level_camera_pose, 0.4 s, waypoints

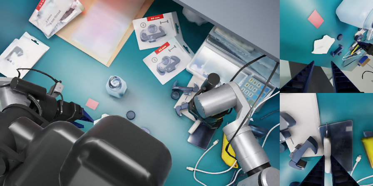R 209 1260 182, 0 100 0, 79 0 -61, 16. L -177 1196 163, 61 79 -9, 77 -56 31, 45. Camera 1286, 0 98 22, 100 0 0
R552815295500600500579500439016 L456799291561579491577444531045

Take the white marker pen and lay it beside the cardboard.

R545799299500600500551500414000 L478788305548587492567469568046
